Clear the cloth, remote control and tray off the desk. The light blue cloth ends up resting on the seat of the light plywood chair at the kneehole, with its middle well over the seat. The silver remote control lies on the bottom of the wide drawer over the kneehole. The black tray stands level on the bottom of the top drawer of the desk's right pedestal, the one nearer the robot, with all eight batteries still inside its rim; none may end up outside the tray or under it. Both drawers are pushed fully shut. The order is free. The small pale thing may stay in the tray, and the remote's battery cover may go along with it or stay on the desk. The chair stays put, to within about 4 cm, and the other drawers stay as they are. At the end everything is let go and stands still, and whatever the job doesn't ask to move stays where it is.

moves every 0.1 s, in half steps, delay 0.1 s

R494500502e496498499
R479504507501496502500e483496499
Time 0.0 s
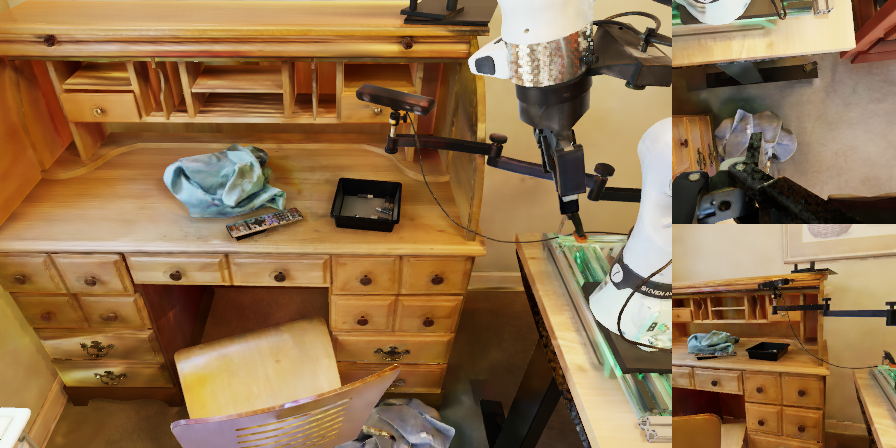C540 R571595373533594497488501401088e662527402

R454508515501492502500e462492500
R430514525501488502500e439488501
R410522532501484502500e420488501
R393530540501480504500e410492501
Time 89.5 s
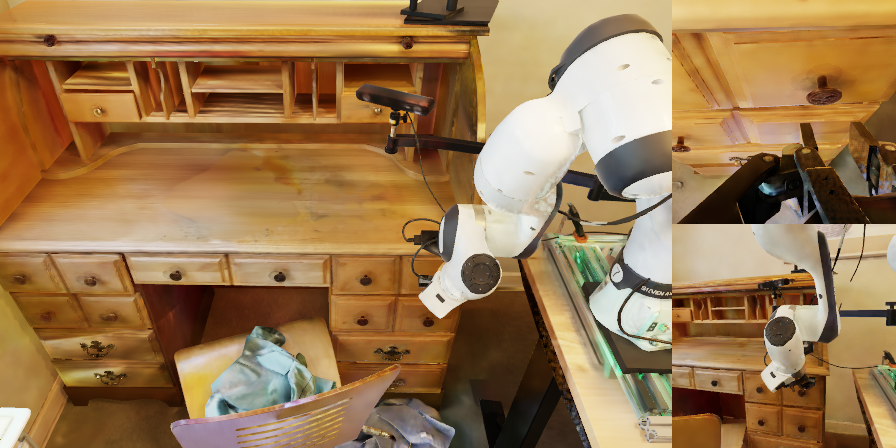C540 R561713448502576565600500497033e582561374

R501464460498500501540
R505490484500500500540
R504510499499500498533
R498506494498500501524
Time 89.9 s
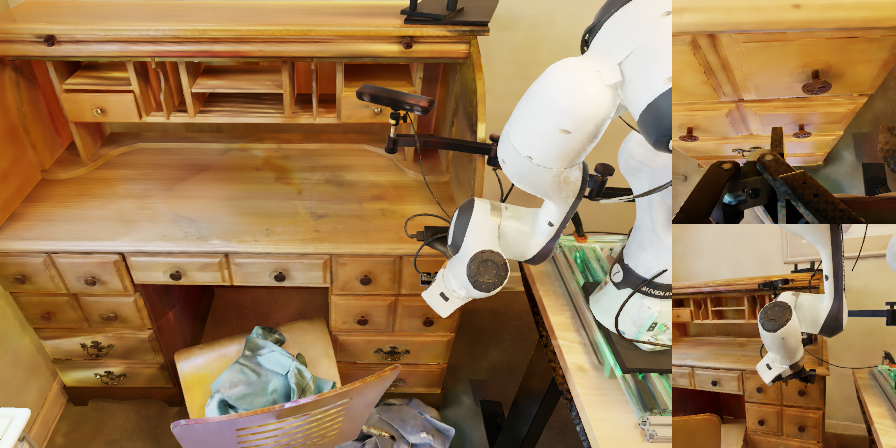C540 R561707443502576565600500497068e590551377

R497500491498500501515
R501500491498500501506
R501500496
hold
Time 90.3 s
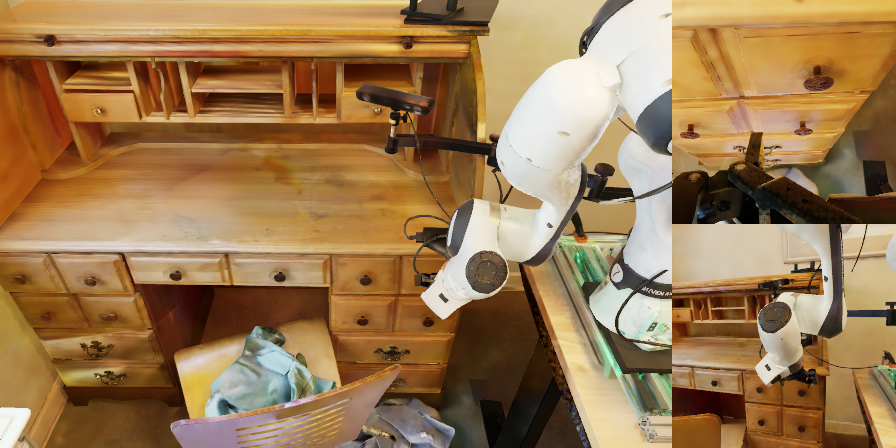C540 R561707442502577564600500497088e589551377

hold
hold
hold
hold
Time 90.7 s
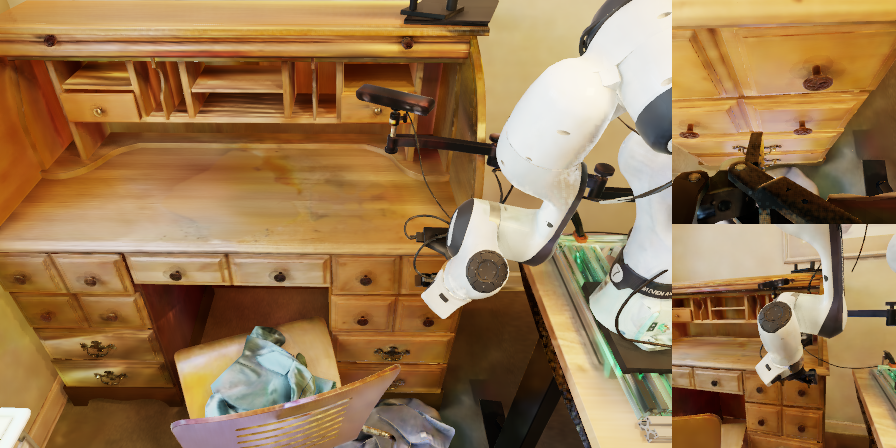C540 R561707442502577564600500497088e589551378

hold
hold
hold
hold
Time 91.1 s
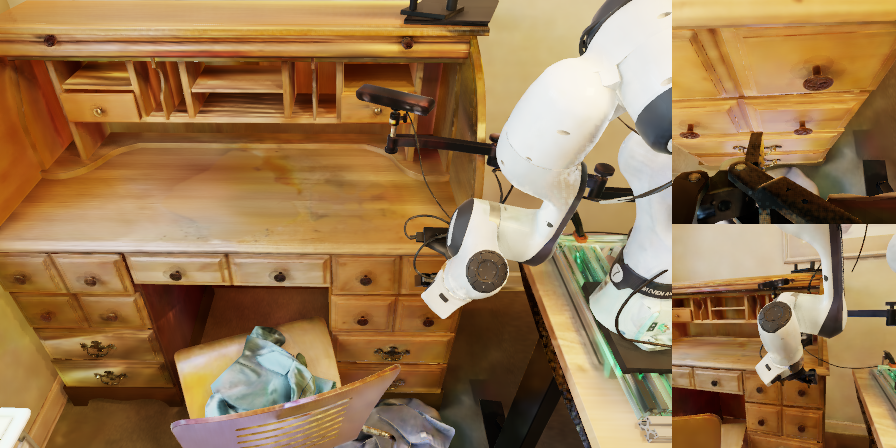C540 R561707442502577564600500497088e589551378

hold
hold
hold
hold
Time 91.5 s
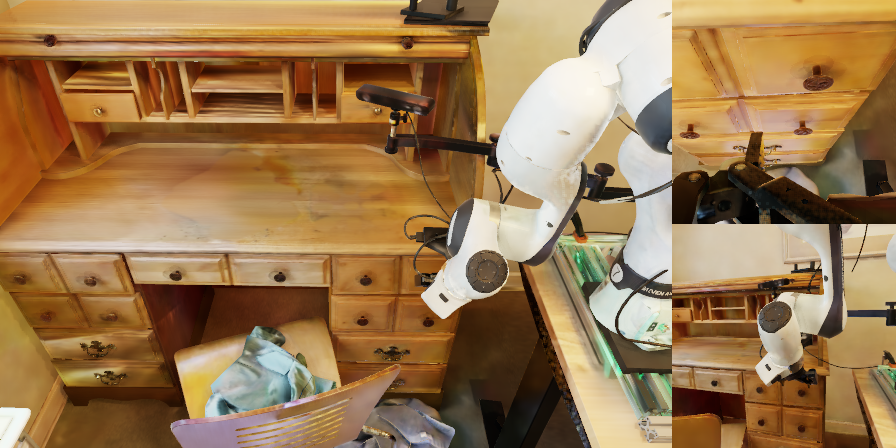C540 R561707442502577564600500497088e589551378

done
